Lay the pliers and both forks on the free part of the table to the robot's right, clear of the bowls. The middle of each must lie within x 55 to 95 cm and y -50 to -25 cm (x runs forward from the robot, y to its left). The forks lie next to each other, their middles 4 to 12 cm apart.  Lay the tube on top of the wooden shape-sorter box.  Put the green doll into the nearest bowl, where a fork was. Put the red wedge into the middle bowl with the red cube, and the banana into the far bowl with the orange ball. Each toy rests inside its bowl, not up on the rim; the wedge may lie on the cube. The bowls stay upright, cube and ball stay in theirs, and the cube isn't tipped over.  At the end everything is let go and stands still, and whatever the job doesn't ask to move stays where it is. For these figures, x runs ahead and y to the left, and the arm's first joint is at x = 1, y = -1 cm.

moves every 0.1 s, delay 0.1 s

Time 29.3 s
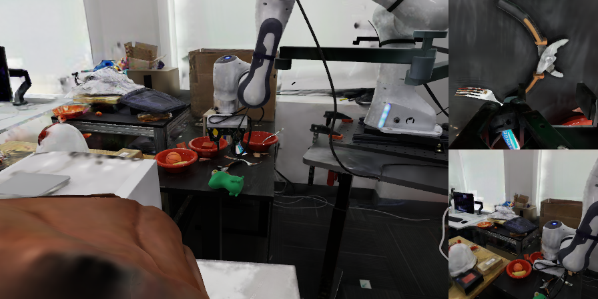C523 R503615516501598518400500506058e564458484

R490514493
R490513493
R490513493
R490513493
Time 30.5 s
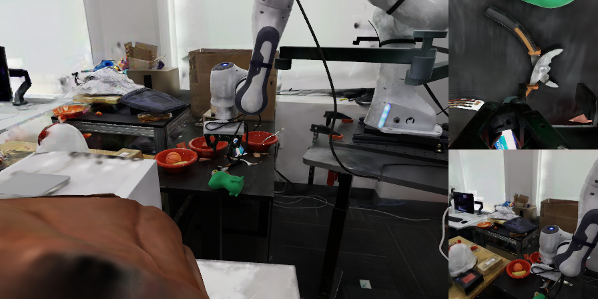C523 R500620514500598518400499507058e562463483

R503496499
R503496499
R502496499
R503496499
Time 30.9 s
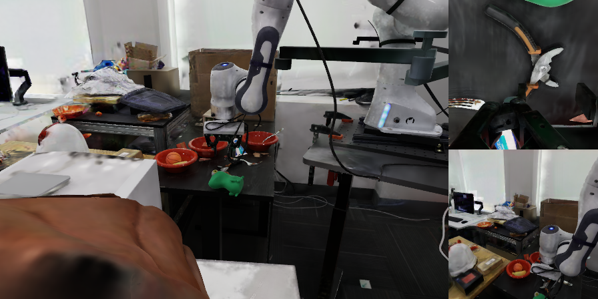C523 R500620515501598518400499506058e562463483

R502497499
R503498499
R503499499
R503500500
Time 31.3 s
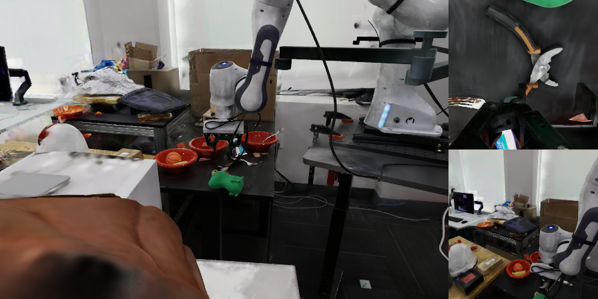C523 R500619514501598517400500506058e562462484

R502500500
hold
hold
hold
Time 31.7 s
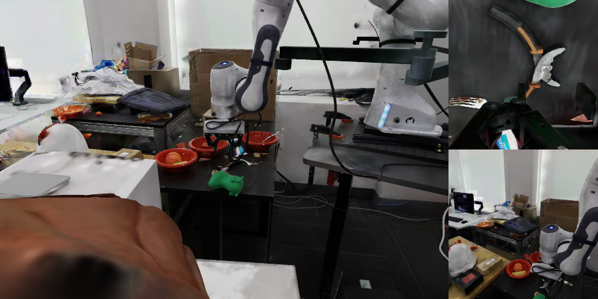C523 R501619514501598517400500506058e562462484

hold
R497515502
R494529504
R493530505
R491538507
R489541508
R488537507
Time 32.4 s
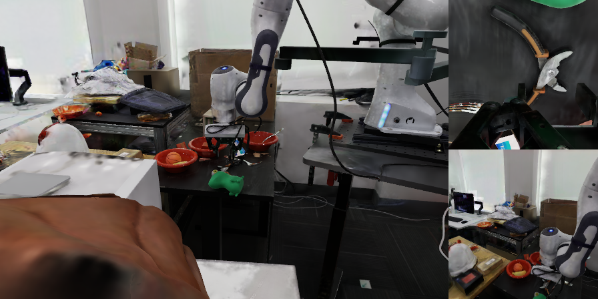C523 R502624515503599517400502507058e561465485

R488536507501498502500
R489533506501498503500
R489531506500498503500
R489525505500498503500
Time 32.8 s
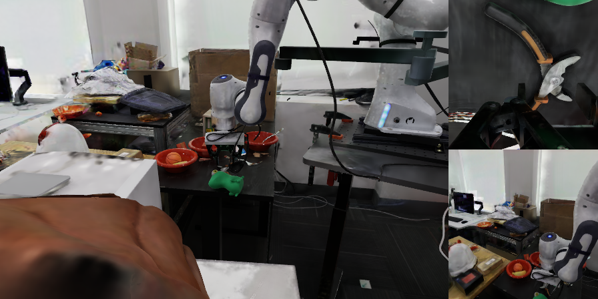C523 R502631516504598517400503507058e558471486

R489523505500499503500
R489521505501498503500
R490521504501498503500
R491520503501498502500
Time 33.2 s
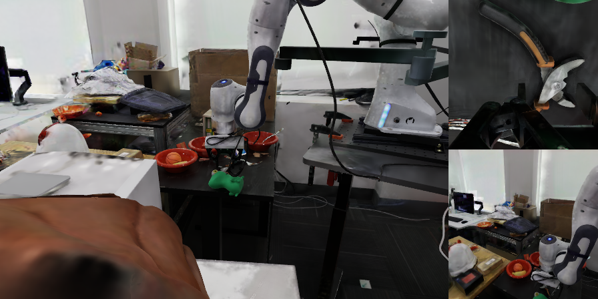C523 R502634517503599517400502507058e557474486

R494515502
R496510502
R495508502
R495507502500499503500
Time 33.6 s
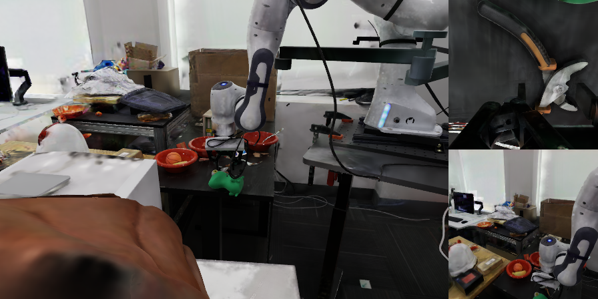C523 R502636517504598517400503507058e557476486

R495507502500499503500
R495507502
R496508502
R496508501
R497508501
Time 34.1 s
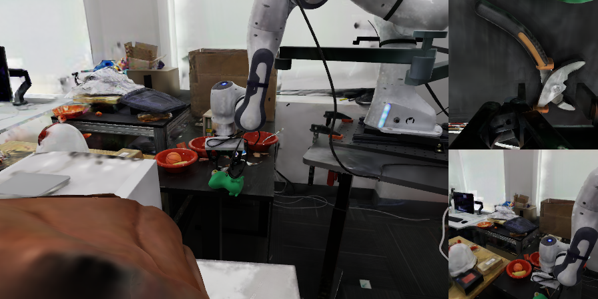C523 R502636517503598517400501507058e557476486

R498507501
R498505501
R497503500
R496501500
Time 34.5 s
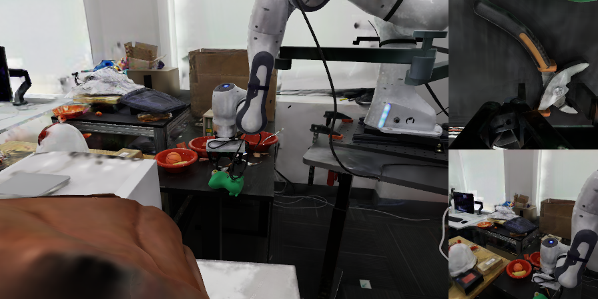C523 R502637517501599517400500506058e557478486

R497500500
R498499500
hold
hold
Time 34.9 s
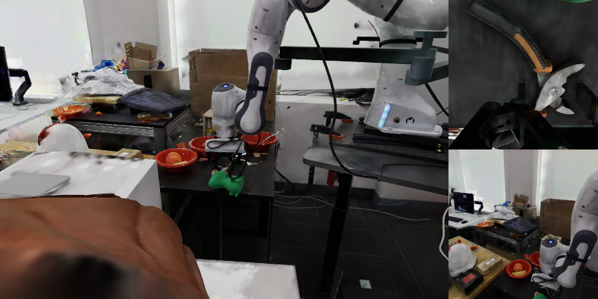C523 R501637517500599517400500506058e557478486

hold
hold
R502500500500500499460
R502500500500500499460
R502500500500500499460
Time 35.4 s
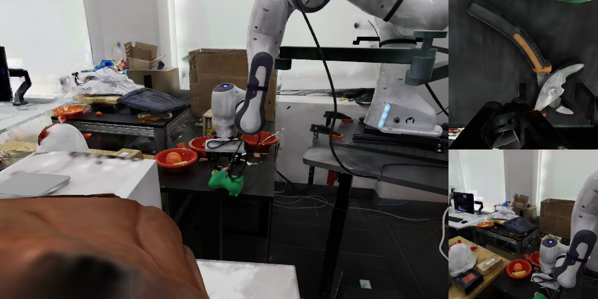C523 R501637517500599517400499506051e557478486

R501500500500500499460
R501500500500500499465
R501500500500500499473
R501500500500500499473
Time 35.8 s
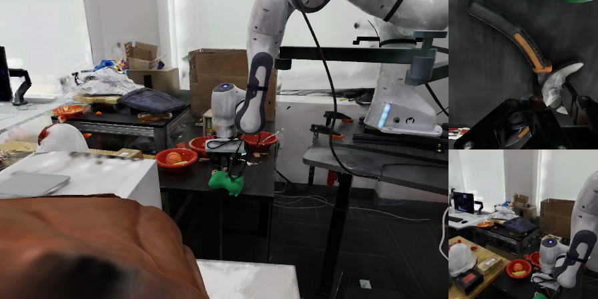C523 R501637517501599517400500506028e556478486

R501500500500500500473
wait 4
R505486499
R510473498
R513460501500499500490
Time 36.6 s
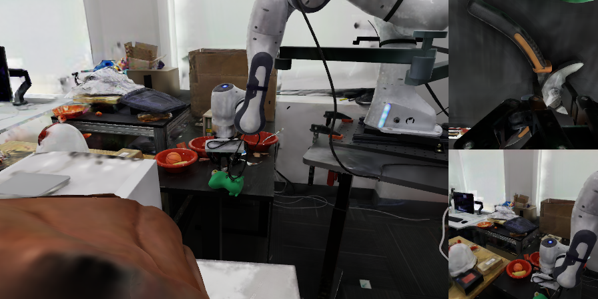C523 R501637517501599517400500506028e557477486

R514448503
R514445512500496500490
R515448520500494500490
R517455527500492500490
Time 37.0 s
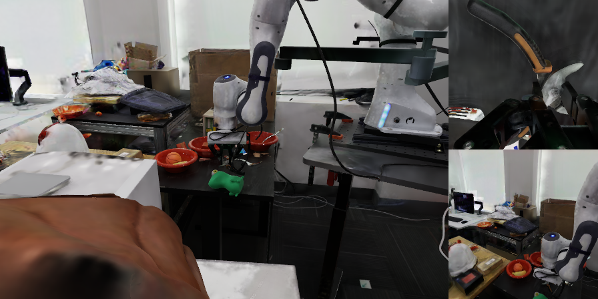C523 R503629519501599517400500504028e559470487

R518461531499490500490
R518465534499489500490
R516467535499489501490
R514468533499489502490
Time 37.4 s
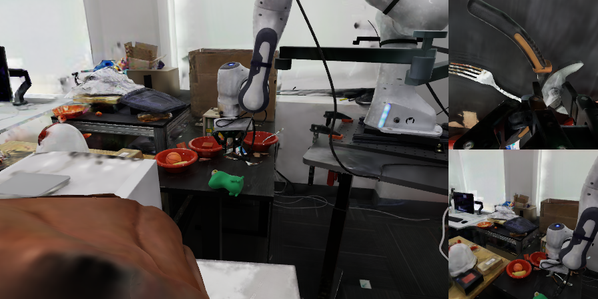C523 R507621529501599517400502495028e562462493

R513468531499489502490
R513469529499488502490
R512469529499488502490
R512469529499488503490
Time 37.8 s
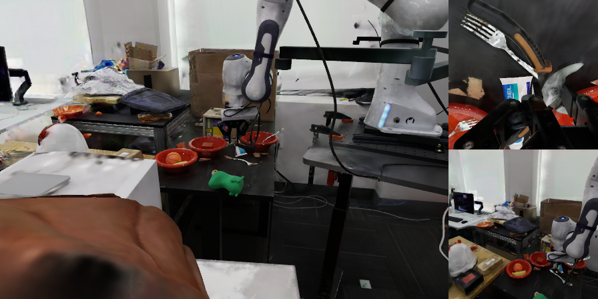C523 R510615541501599516401503485028e565457501

R512469530499488503490
R512469530499488503490
R512470530499488503490
R511470530499488503490
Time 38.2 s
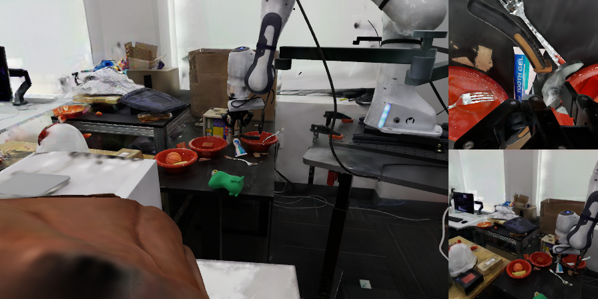C523 R514610552499599516403503475028e569453509

R511470530499488503490
R510471531499488503490
R510472532499488502490
R508473533500488502490
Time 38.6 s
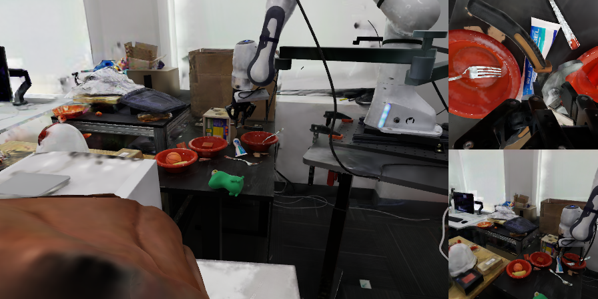C523 R517605563497599514406502465028e574449518

R507475535500488502490
R504475537500488501490
R502474540500487501490
R502475542501487501490
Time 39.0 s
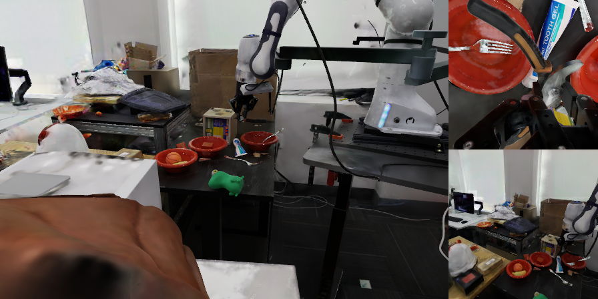C523 R519601572494599513410500456028e579447525

R503477543501487501490
R506485543501488500490
R507491542501488500490
R507500541501488500490
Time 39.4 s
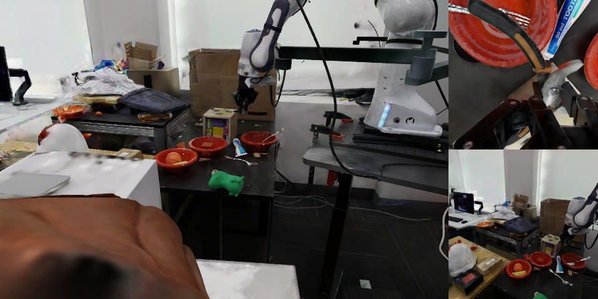C523 R522597587492599512416499445028e586447534

R505509540501488500490
R505517539501488501490
R504522539501488501490
R503524539501488501490
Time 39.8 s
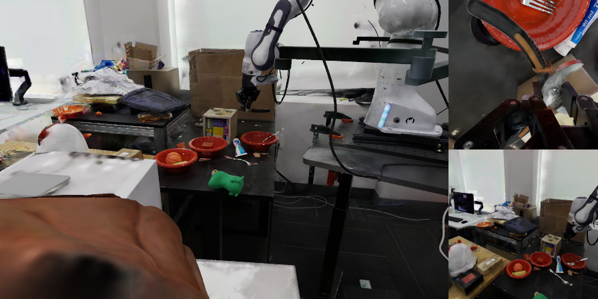C523 R526598598491599511423499437028e590450542

R503524539502489501490
R502523540502489501490
R502523539502489501490
R503523539502489501490
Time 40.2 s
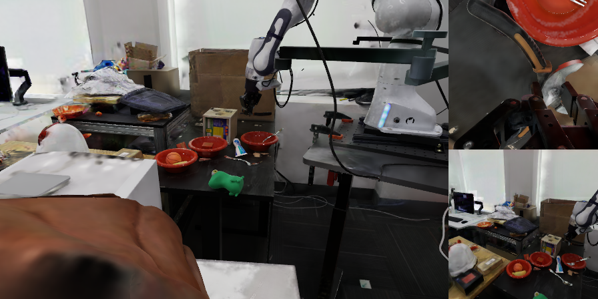C523 R529606608489599510430499429028e593458550

R504523539502489501490
R504524539502489501490
R504525538502489501490
R501527535502490501490
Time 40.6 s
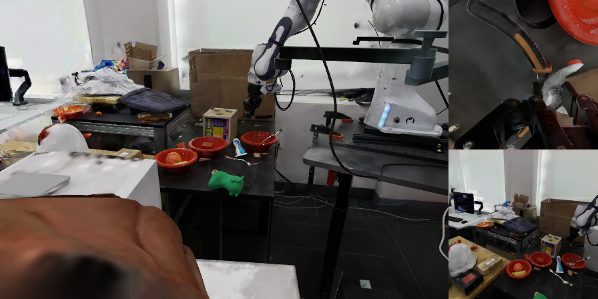C523 R533613618488599509437499422028e597466557

R499528532502491501490
R496522524502493501490
R492521515502495501490
R490519508502497501490
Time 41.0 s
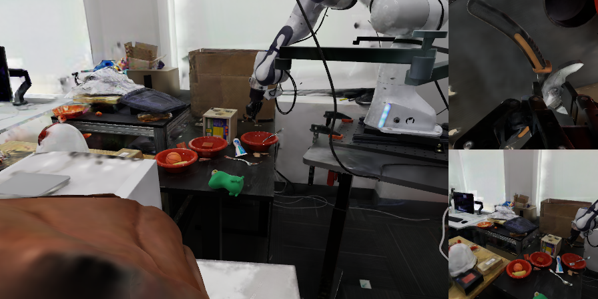C523 R535621625486599508443499418028e600475562

R489517504502498500490
R489514504502498500490
R490509505503498500490
R492507505503498500490
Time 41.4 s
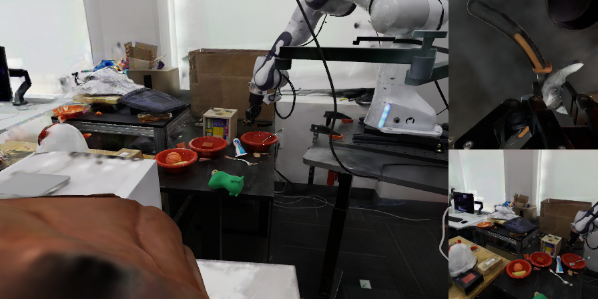C523 R534626624486599507444498417028e599480563

R494506504503498500490
R495506503503498500490
R495506502503499500490
R495506502504499500490
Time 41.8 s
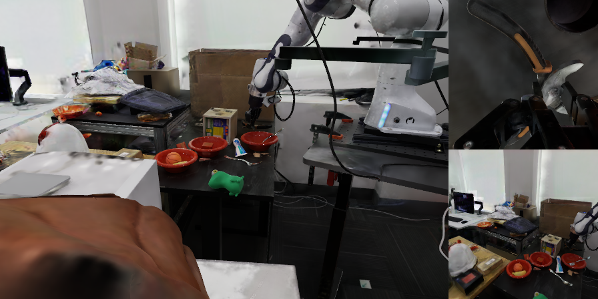C523 R534629624486599506444497417028e599482563

R495504503504499500490
R494502505504499501490
R494499507505499501490
R494498508505499501490
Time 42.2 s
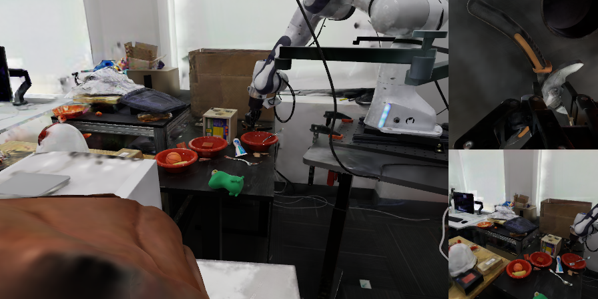C523 R534631622487599505444497417028e599483563

R495498508505499501490
R495498508505499501490
R496499506504500500490
R497499504
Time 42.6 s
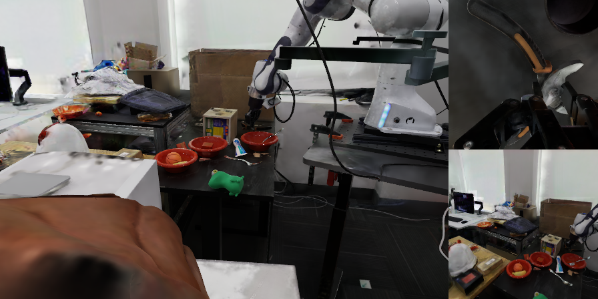C523 R533630623486599508445499416028e598484563

R498500502
hold
hold
hold
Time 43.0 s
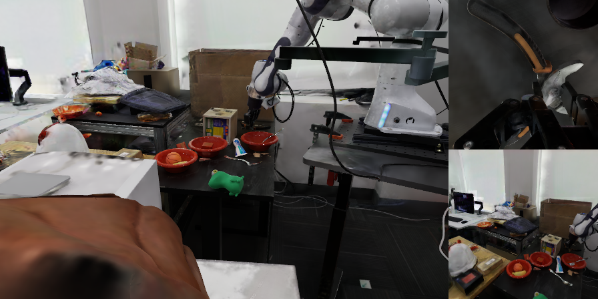C523 R532630624486599510445500416028e597484563

hold
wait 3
R498507501
R497513503
R496517504
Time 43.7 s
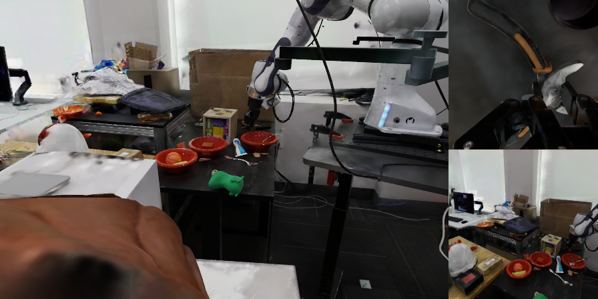C523 R533631624486599510445501417028e597485563

R496516503
R497515502
R497512501
R497511501
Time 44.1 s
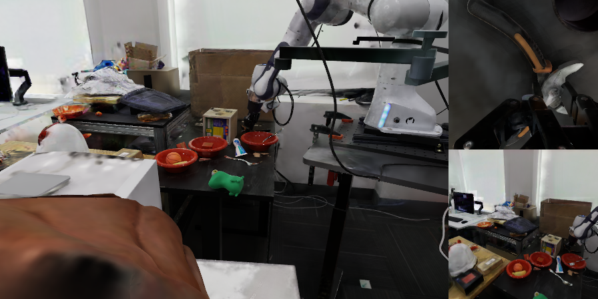C523 R533635625486599510444500417027e597489563

R497508501
R499503498
R501498496
R501496496500499500516
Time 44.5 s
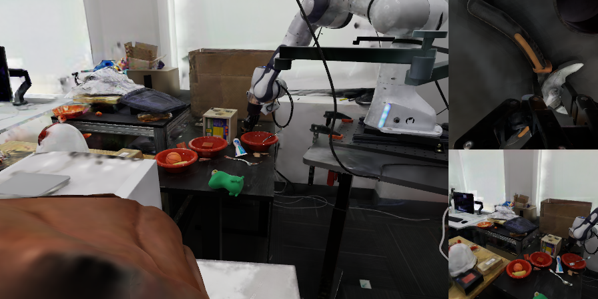C523 R532638625486599510444500417027e597491563

R502496497500499500516
R502496496500499500516
R503497496499499499509
R504497495
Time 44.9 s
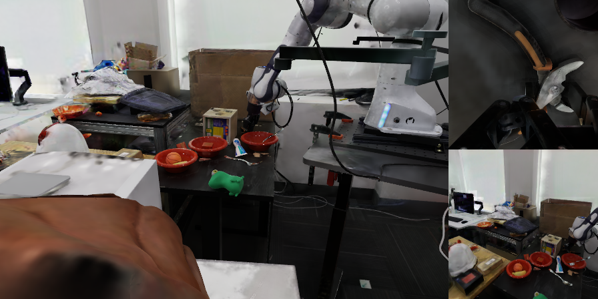C523 R532637625485598510444500417043e597491563

R504498495
R504498495
R504498495
R504497495
R503497496
R503497498
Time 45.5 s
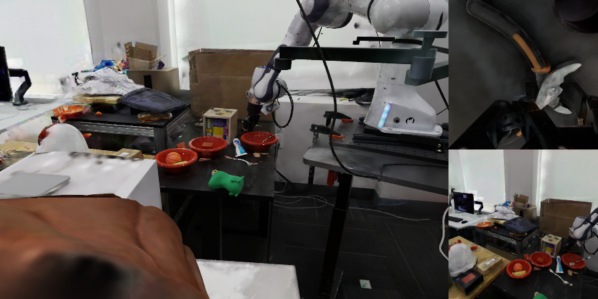C523 R532637625485598510444500417044e597491563

R502498499
hold
hold
hold
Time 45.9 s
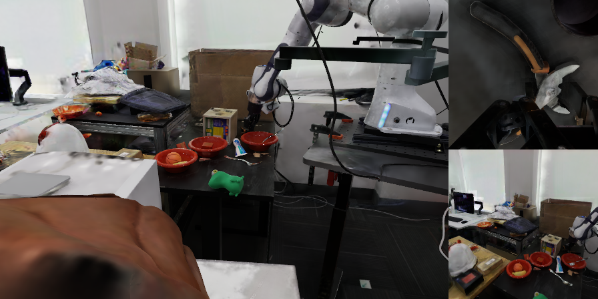C523 R533636624486599509445500417044e597489563

hold
hold
hold
hold
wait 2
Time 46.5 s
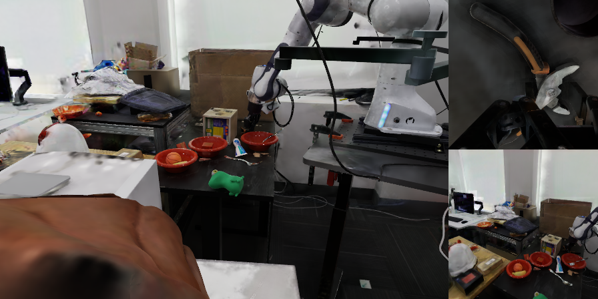C523 R533636624486599509445500417044e597489563

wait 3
R502489496
R506476492
R509462488
R513451485
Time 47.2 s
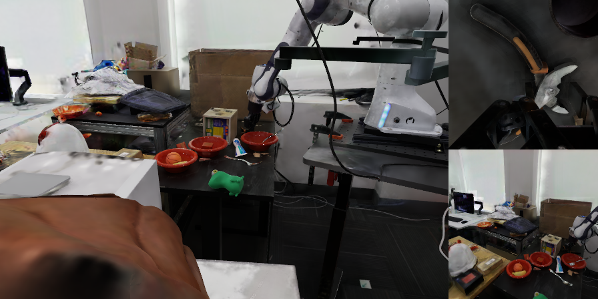C523 R533635624487599509445500417044e597487563

R516447482501498500500
R519448479501496500500
R521456472501490499493
R522463466501484498493
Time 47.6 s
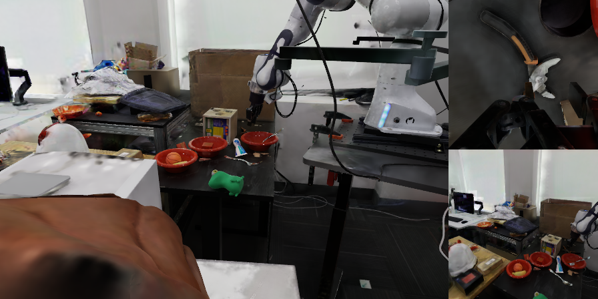C523 R536622620488599509447501415043e598474561

R521471461501480497494
R519475459501477497500
R516478459501476497500
R515479460501475497500
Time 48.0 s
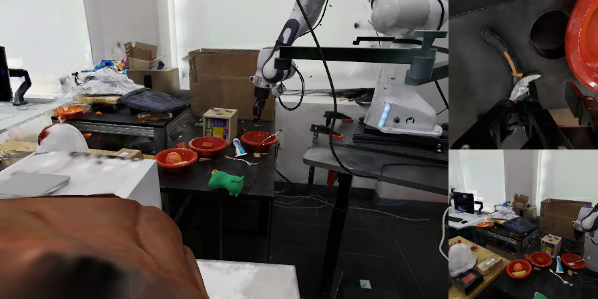C523 R542615610491599506464503407036e601463558

R514480461500475497500
R514480462500475497500
R514481463500474497500
R514482464499474497500
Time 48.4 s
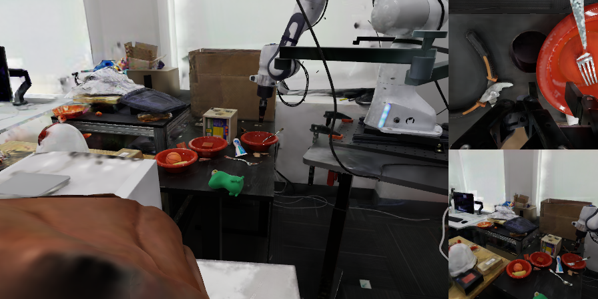C523 R545612599495600504487503401036e602457555

R514483464499474496500
R513484467499476497500
R510486476500481498500
R508492480500483498500
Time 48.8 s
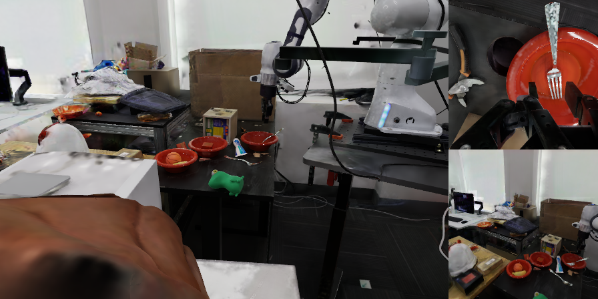C523 R549609589498600501511501401036e604452553

R506496484500484498500
R504500486499485498500
R500502491500489499500
R498504497500493500500
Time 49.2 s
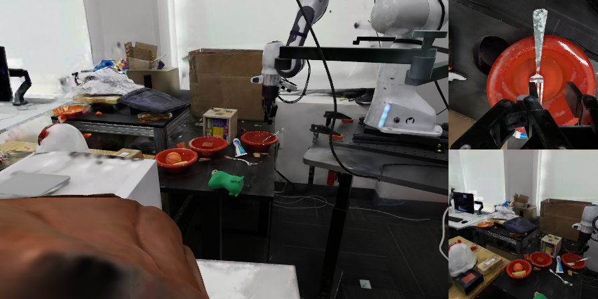C523 R551609584501600499525499403036e605450552

R497506501501496501500
R496508502501497501500
R495511503
R494511504
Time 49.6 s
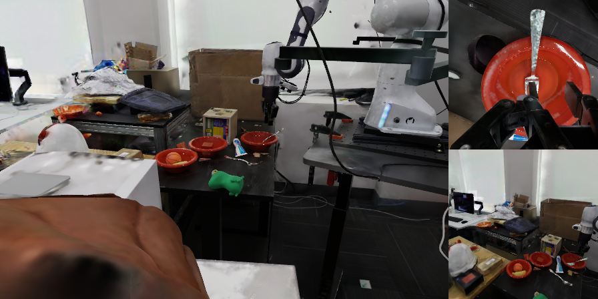C523 R552610583502600499528498404036e604450552

R493509505
R492507507502498502500
R491505507502498502500
R491504507502498502500
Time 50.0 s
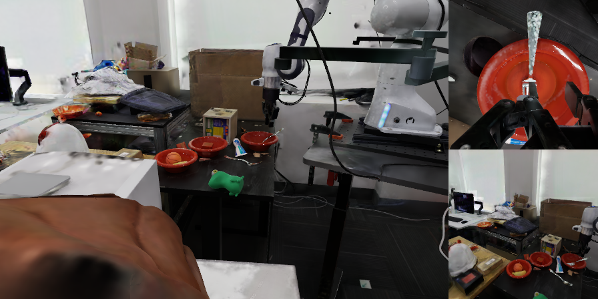C523 R552612582502600498529498404036e604451553

R492504506
R494503504
R496503502
R498501500
